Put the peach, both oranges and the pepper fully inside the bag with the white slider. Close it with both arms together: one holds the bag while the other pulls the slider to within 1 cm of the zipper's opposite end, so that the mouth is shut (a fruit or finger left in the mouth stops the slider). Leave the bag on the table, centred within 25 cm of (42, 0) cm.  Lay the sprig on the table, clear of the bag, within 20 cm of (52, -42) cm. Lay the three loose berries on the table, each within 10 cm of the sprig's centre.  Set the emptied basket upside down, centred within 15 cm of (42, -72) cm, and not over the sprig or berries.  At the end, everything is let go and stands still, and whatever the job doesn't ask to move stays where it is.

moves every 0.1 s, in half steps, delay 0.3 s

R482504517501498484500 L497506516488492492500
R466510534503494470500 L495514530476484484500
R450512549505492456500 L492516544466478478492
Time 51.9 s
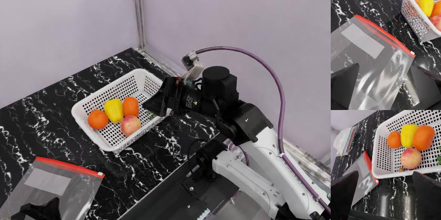C550 R487609353418522553555559559088 L418637291478525594592472529089

R447508562510492450500 L487498553467472473492
R450496565516492452500 L482482556474468472490
R453488565520492454500 L483482555476466470495
R454490563520492454500 L486488552474466469493
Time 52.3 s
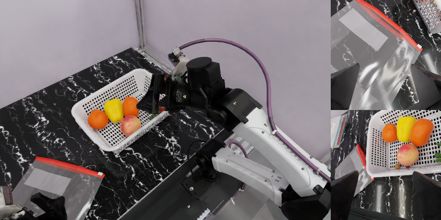C550 R481614357421538548561553559088 L418645294476543587589475538084

R455496559519490452500 L490498550470468470495
R458502559516490450500 L491502546469470469493
R461506559514490448500 L492506544466470469495
R461500556514488448500 L492506541464470468493
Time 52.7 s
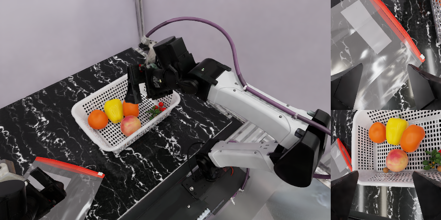C550 R472615366430555546569535564088 L416646302469561573579473556075

R462502554516488447500 L494506540463470469495
R481502536512492460500 L496508537460470470493
R500500518510494474500 L498510533460470470495
R517496502506498487500 L496512531459470471493
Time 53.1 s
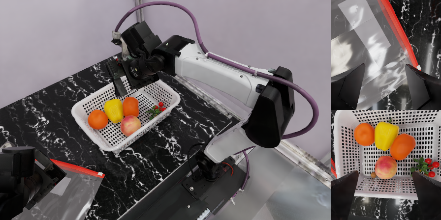C550 R461618377445571544571512569088 L414649312470579553565476572066

R514486499507498495500 L496512526457470470495
R508482500507500498500 L496512523454470470493
R506480500506500500500 L497510521454470470495
R504480498 L499508516456470471493
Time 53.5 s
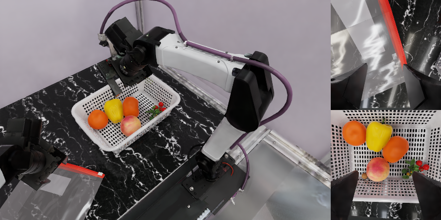C550 R461621379452576544571504571088 L413651320474590536553482583060

R501482499 L500506506459474474495
R501488499 L503502497463478478500
R500496500 L503496484472484483500
R499500499 L503492484475486486500
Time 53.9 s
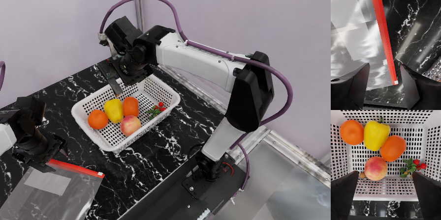C550 R461619379453576545571501571088 L411655329484598514539494592051

L503490484477486487500
L500490494478486488500
L498496496478486488500
L500498492475486489500
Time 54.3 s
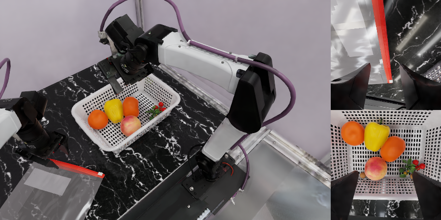C550 R462618379453575546571501571088 L412656330490599503533501594050

L499494489478488488500
L501490484483490492500
L503486476486492495500
L501484474488494495500
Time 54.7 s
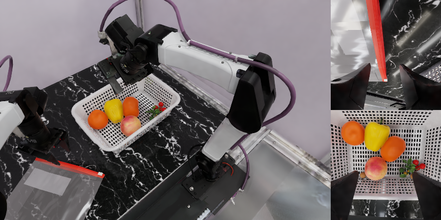C550 R462618379453575546570501571088 L411658334494600497529505596050

L500484482491496498500
L499484486494496497500
L498488487496496499500
L498494490
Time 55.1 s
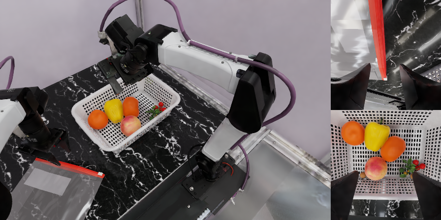C550 R462618379453575546570501571088 L412658332496600492527509596050

L500498492
hold
hold
hold
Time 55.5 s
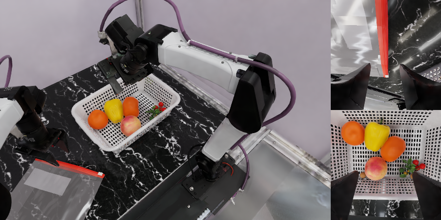C550 R462618379453575546570501571088 L411656331497599490526510596050

hold
R504514504501516499500 L505526491500498500500
R510528507504532496500 L510554482500494500500
R513542504501544496495 L509568484
R516558501498550493495 L506556500509496502500
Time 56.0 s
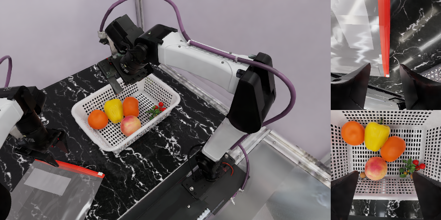C550 R462618379453575546571501571088 L411657331497599489525511596050

R518568500495554493494 L500518527519498503500
R520568499496556496500 L500498530521500503500
R521564497496554496500 L500484524517500502490
R524556497497550497500 L501482517514502502490
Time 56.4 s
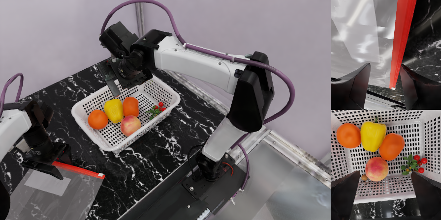C550 R462623378463576553582499557083 L412670325499598482523518596050

R523550499498544496500 L501480511511502502492
R525542499498532493500 L502480510511502502500
R525538499498528493495 L500480508509502502494
R524538497495524493495 L500486506507500501494
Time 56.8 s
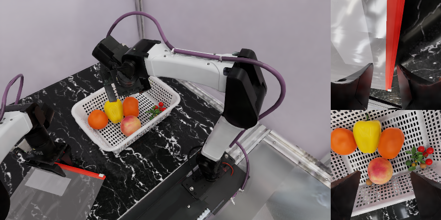C550 R462628377474577558592501539081 L412670327498599486522514596041

R524540494495524493500 L500496503501500501495
R521544492494522492500
R522544490494522492500 L500506497
R524540492495520490500 L500506497
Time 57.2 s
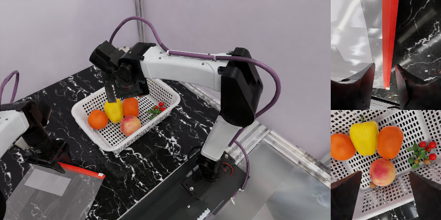C550 R462631377479577560595503530077 L412667329498600491522510597035

R527532494498516490500 L500506497497500500494
R527528497498512490500 L500506497497500500494
R527524497499508489500 L500506497497500500495
R528524498499506489500 L500506497
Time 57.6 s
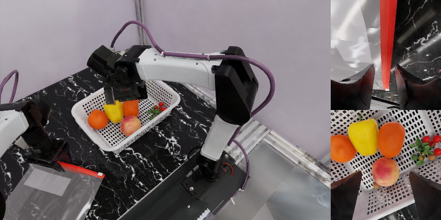C550 R461633376482578559597505524077 L412667329498600491522510597034

R528524498499506489500 L500504497
R524522497499504489500 L500504497
R517512499501504493500 L500504497497500500494
R507504501 L500504497497500500494
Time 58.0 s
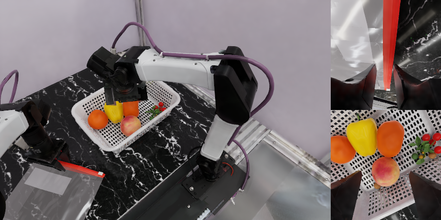C550 R462635376484579559598503521077 L412667329498600491522510597029

L500504497
L500504497
L500504500
L500504500
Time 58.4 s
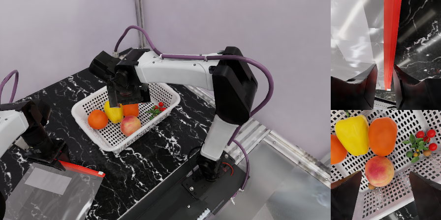C550 R464636376488579560598500519077 L412667329498600491522510597026

L499504501500500500475
L499500501500500500475
L500498503501500501476
L500498503501500501476
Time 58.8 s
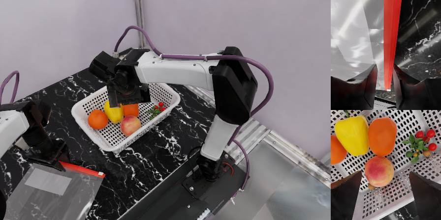C550 R464636376488579560598500519077 L412668328498599489522511597025

L500498503501500501476
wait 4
R483516519502498507500 L494472500515506495490
R467532540502498513500 L489444498529512491490
R466550553502498513500 L483418495542518486490
R469556558502498510500 L480390498554522481490
R473548554502498510500 L475378507561522480490
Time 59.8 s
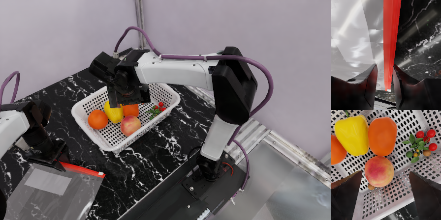C550 R464638376488579560598500519077 L412668328498599490523511597025

R474540547502496510500 L475386507561524480490
R474532544502494510500 L482400502557528479490
R475530542502494510500 L484408499554532476490
R480532541499494507500 L481410497554534476490
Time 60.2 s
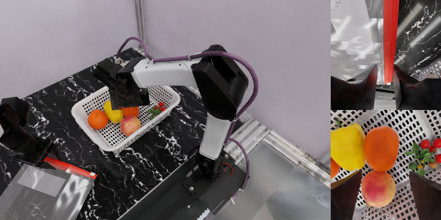C550 R463648383490579560598499518077 L408654326503600509528491595025

R484534536499494507500 L478406494555536474490
R489524525499496504500 L477404490555538474490
R492512515497496503500 L477404487557540473490
R491500510499496504500 L476402484555542472490
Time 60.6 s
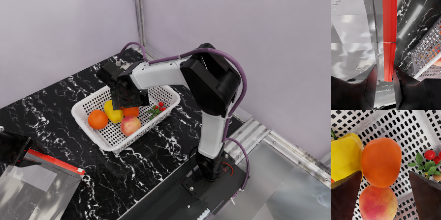C550 R462654388490579561598499518077 L404641325514595529535468588025

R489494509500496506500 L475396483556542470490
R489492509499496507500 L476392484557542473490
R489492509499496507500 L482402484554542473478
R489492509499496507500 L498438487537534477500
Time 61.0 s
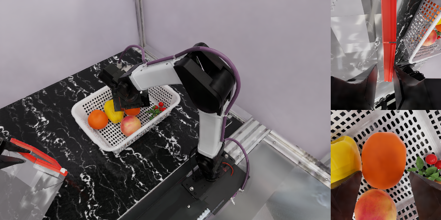C550 R462658390491580560598497518077 L396629321531584545539446574023

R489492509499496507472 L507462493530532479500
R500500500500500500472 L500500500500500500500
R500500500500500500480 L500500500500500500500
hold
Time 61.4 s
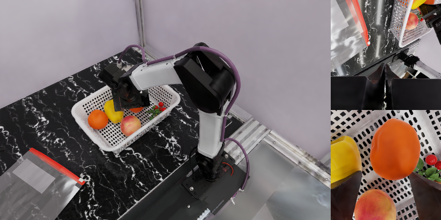C550 R462658390490580559598498519069 L391619319543573554543431559000

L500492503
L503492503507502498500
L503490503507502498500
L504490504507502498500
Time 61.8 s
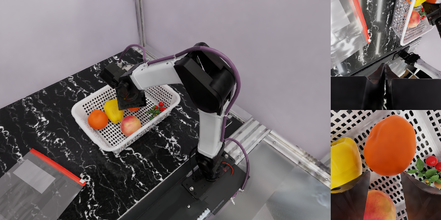C550 R462658390490580559598498519050 L391620319542574552543433561000

L504490504507502498500
L503490503507502498500
R503494497500500500509 L512514511495500509514
R503486497500500500509 L519536517481498518509
R503478494500500500516 L524558524469496526514
R504470493500500500510 L524574527459492533500
R503450497499502499526 L513586528455488535512
R499426504499502501520 L500592530452486538509
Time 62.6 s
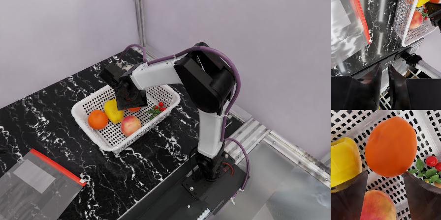C550 R463658390490580559598498519060 L395622320539579547547439564011

R493416510489506503515 L496590529453484541514
R498424511479510503500 L497586524453484541509
R506444505467514500500 L499580516452484538513
R514472499461514495500 L499570510455486535508
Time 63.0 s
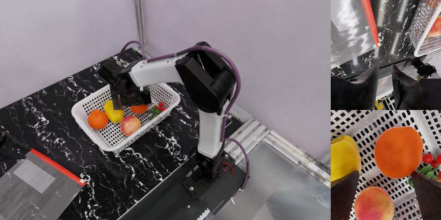C550 R462654390491581558598497519086 L400632324528590532553457573023

R519496488460512491500 L495560503461486532506
R517504478467508492500 L490542493470488524500
R514498478471506496500 L490534491474490520508
R509492484476506497500 L490528491478490518508
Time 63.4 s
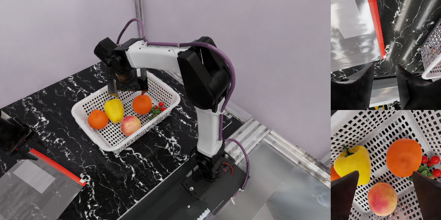C550 R461644395492586551599501514087 L403643329513598515555480581037

R505488491479506500500 L491528495480492517506
R503488494482508500500 L497532495478494515500
R507490490482506500500 L498532493478496515500
R505490491482506500500 L497530495478496515500
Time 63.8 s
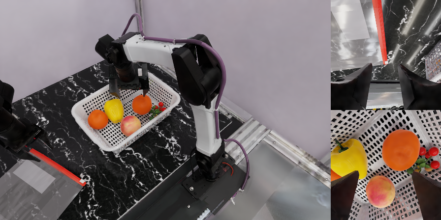C550 R462644393496591541599499511087 L403647330505600507553491584045

R505488491482506500500 L497530492478496515500
R504490493484506499500 L494524489481496512500
R504492490487506499500 L494518486485496511500
R505494488490504499500 L492512482488496508500
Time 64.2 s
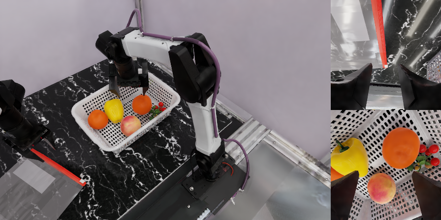C550 R462644394497594535600500509087 L404650332501600501553498585045

R504494490493504499500 L491510486490496508500
R504494493494504500500 L491510486490498508500
R501494496 L491510486490498508500
R501494496 L492508488492500506500
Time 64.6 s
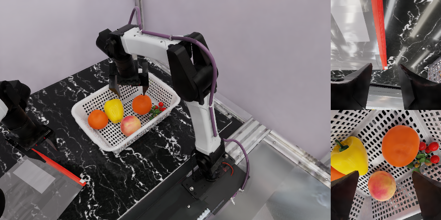C550 R462643393498595532600499508087 L404652332499600498552502585045

R501496499 L495508490493500505500
L498508496
L500506500
hold
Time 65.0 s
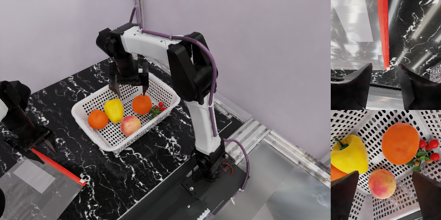C550 R462643393498595530600500507087 L403652330497600495551506586045

hold
L500494503
L500494503
L501496501
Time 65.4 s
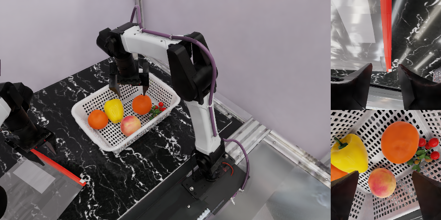C550 R463643393499596529600500506087 L403653330496600493551508585045

L501496501
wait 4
R509510502501500501500 L499520499500496500500
R517522505502500504500 L497542495499492501500
R530534503 L495562493499490501500
R537534498 L494560495500490503500
R525512499505498507500 L490534508507492504500
R512502505508498510500 L487520515512494505500
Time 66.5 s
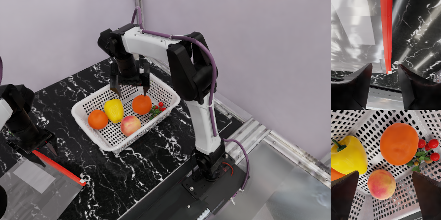C550 R465647393500596528600498504087 L404659328497599488550512586045

R505502507508496510500 L488516513512496505500
R507512504505496507500 L489518506509496502500
R507508501503496505500 L490508505507498504500
R504504498504496504500 L489496506509498502500
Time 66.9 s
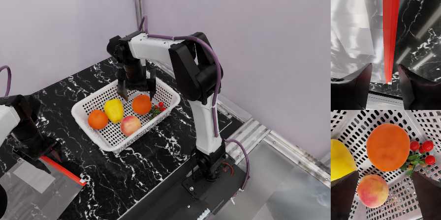C550 R469650393500596527600499503087 L404665328497599488548512587045

R501504499504496504500 L489490506509498502500
R503508497 L490490502506498503500
R505510497501496501500 L492490500506498503500
R505512497 L490490499
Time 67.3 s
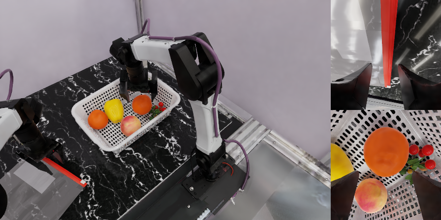C550 R470653394500596528600499503087 L404668328497599489548511587045

R505508497 L492488500506498503495
R505506497 L493488502504498501495
R504502496 L495490503
R504502496 L496498502
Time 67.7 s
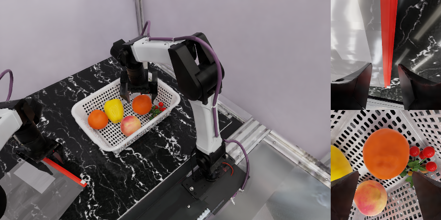C550 R470655394500596528600499503087 L404668328497599490547511587045

R504500496 L496504499
R504500496 L496504499
R504498496 L496504499499500501493
R501494499 L499504499499500501493
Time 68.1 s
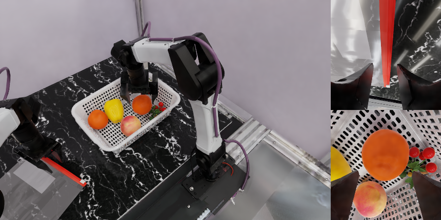C550 R470655394500596528600499503087 L403666329496600492547509588041

R499492499 L500504500499500501495
R499492501
R499496501
hold
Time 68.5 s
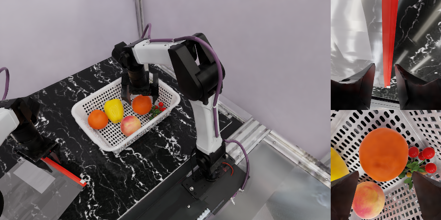C550 R471656394499596528600499505087 L403667329495600492547509588034

L503502500499500499494
L503502500499500499494
L503502500500500500495
hold
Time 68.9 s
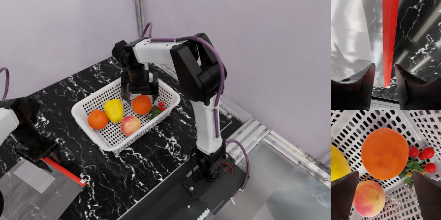C550 R471655394498596529600500505087 L403667329495600492547510588034

hold
hold
L500502500499500499494
L500502500499500499494
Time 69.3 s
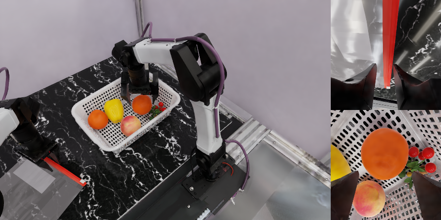C550 R471655394498596529600500505087 L403667329495600492546510588029

L500502500500500500495
hold
hold
hold
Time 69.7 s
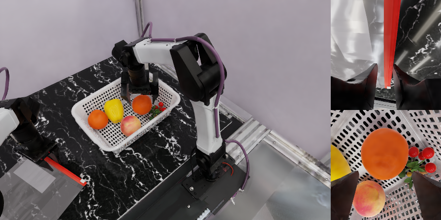C550 R471655394498596529600500505087 L403667329495600492546510588026

L500502500499500499475
hold
hold
hold
hold
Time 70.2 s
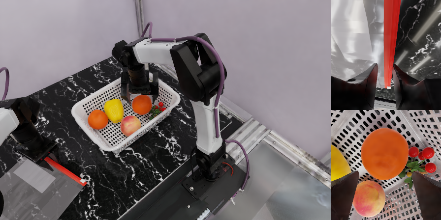C550 R471655394498596529600500505087 L403667329495600492546510588025

hold
hold
L503504497
L501504496
L503500497
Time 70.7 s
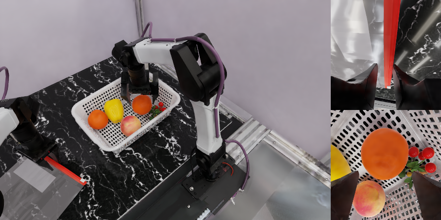C550 R471655394498596529600500505087 L402666329495600492546509588025

hold
hold
hold
hold
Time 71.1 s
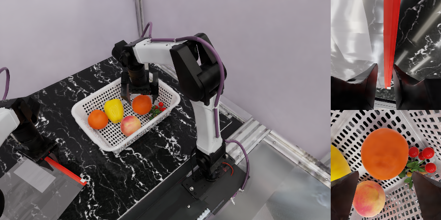C550 R471655394498596528600500505087 L403667329495600491546510588025

hold
R499500499 L497470497515504492490
R497502500 L494440495527508484490
L494442495527508484490
R496504502 L489412501540508482490
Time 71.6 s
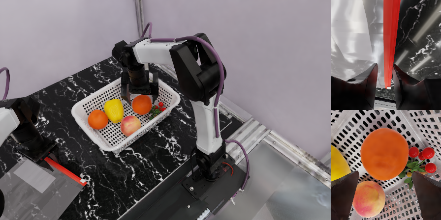C550 R471655394499596528600500505087 L403667329495599491546510588025

R495504503 L486394509550510480490
R495502503 L495418506540512485490
R495506506 L493412505544514483490
R492512509 L495410506547514480490
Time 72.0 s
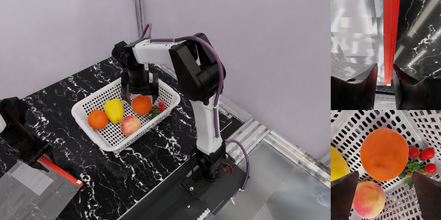C550 R471656394499596528600500505087 L402661326503600499547499588025

R491520513 L494402497552518475490
R491528516 L488388495557518473490
R494532516 L485382492561520471490
R495536514 L488384492559522470490
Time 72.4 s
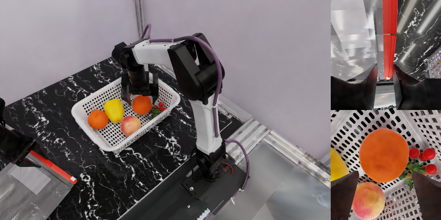C550 R471657394500596527600499505087 L400650325513598514549481585025

R499528507 L491390486558524469490
R499520504 L492392482556526467490
R499510501 L493390478556528467490
R497506503 L495384479556528470490
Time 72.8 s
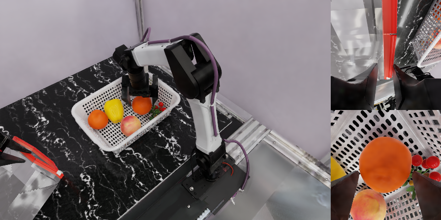C550 R470661396500596527600499504087 L395635323527590535547456576025

R499506501 L504402487548524479490
R500504500 L512420492542522484490
R500504500 L520440496534520483490
R500504500500498500473 L524464506526516489490
